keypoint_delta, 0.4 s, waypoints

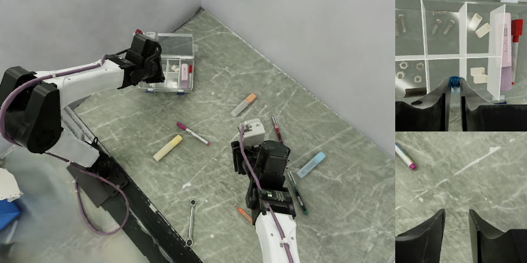R 134 655 143, -16 68 71, 97 -2 24, 30. L -137 690 439, 18 77 61, 98 -20 -3, 11. Camera 748, 0 95 31, 100 0 0

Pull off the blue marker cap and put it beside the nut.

R435518601429514399402517459 L496519498486505498508500497
